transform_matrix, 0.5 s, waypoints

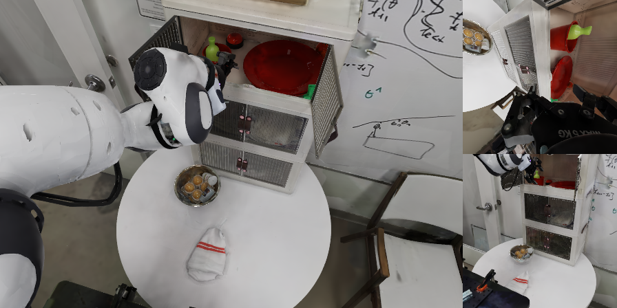R 733 -74 651, 68 -22 -70, 69 -12 71, 87. Camera 162 -232 1224, 52 14 -84, 27 -96 0
matrix: 0.240 0.691 0.683 0.733 0.968 -0.117 -0.221 -0.074 -0.073 0.714 -0.697 0.651; gripper: 0.087

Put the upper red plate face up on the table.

matrix: 0.256 0.680 0.687 0.781 0.964 -0.131 -0.230 -0.070 -0.066 0.721 -0.690 0.633; gripper: 0.034
